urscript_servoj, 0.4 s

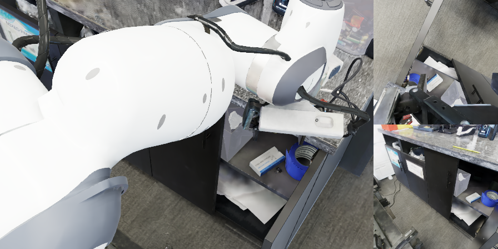R joints -55 30 44 -101 -23 122 -37, 624 -190 123, 0 1 -100, -54 84 1, 84. Camera 109 -378 822, 48 40 -78, 64 -77 0
servoj([-0.9654, 0.5187, 0.7700, -1.7552, -0.4050, 2.1312, -0.6462])
rq_move(1)

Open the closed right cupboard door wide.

servoj([-0.9650, 0.5123, 0.7687, -1.7573, -0.4032, 2.1281, -0.6600])
rq_move(0)
